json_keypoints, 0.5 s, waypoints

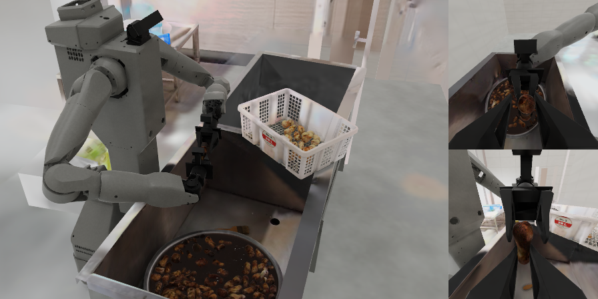R 423 -163 152, -18 98 1, 98 18 1, 18. L 428 -163 188, 17 -93 -33, -98 -18 -1, 41. Camera 968 -1457 1149, -28 78 -56, 94 34 0
{"right": {"points": [445.5, -280.6, 151.2, 404.5, -166.2, 151.8, 442.2, -159.2, 152.1]}, "left": {"points": [407.3, -51.2, 227.6, 397.5, -168.0, 187.7, 458.0, -157.1, 188.1]}}

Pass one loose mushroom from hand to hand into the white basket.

{"right": {"points": [445.7, -280.6, 151.2, 406.3, -165.9, 151.8, 440.6, -159.5, 152.1]}, "left": {"points": [403.6, -52.4, 227.9, 398.4, -168.4, 187.9, 449.3, -159.2, 188.2]}}
